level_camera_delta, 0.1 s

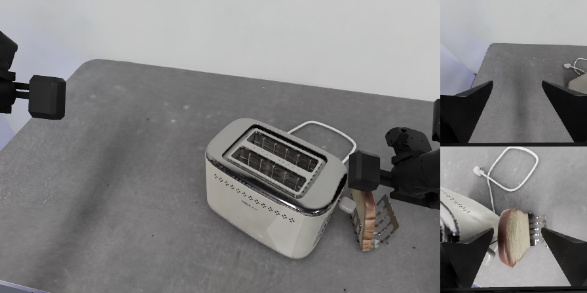R 290 507 370, -23 89 40, 96 28 -7, 86. L -316 348 452, 12 64 76, 99 1 -16, 86. Camera 630, 0 72 69, 100 0 0

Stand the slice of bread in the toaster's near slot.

R509502497502500495485
